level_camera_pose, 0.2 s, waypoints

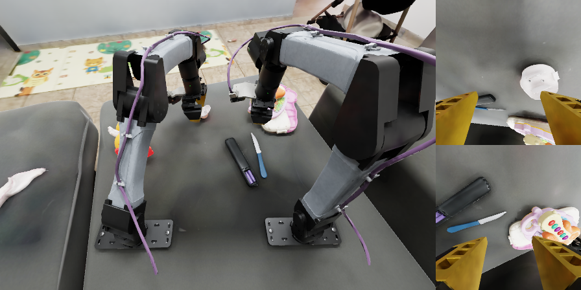R 139 432 448, -1 98 18, 13 -18 98, 66. L -64 497 507, 15 97 -18, 9 17 98, 93. Camera 570, 1 81 58, 100 -1 0
R535608362499598518513482598066 L484624377515597482509517598093

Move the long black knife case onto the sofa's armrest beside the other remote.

R531610357493597521539483591067
